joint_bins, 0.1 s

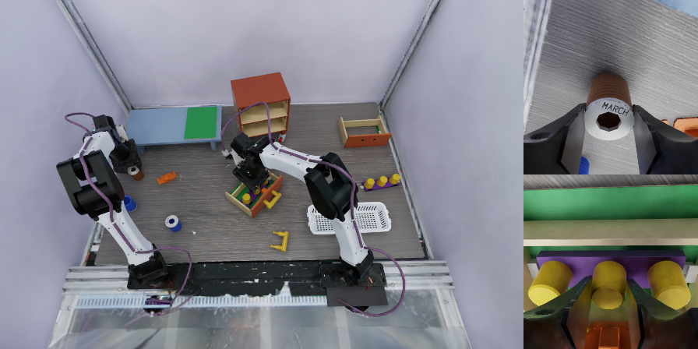R joints 44 122 94 -47 -3 -3, 304 6 44, 14 23 -96, 75 -66 -4, 29. L joints 23 114 84 -39 0 0, 389 468 50, 32 13 -94, 39 -92 0, 43. Camera -164 -24 929, 51 0 -86, -1 -100 -1

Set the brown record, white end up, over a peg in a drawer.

128 128 128 128 128 128 0 128 128 128 128 128 128 0
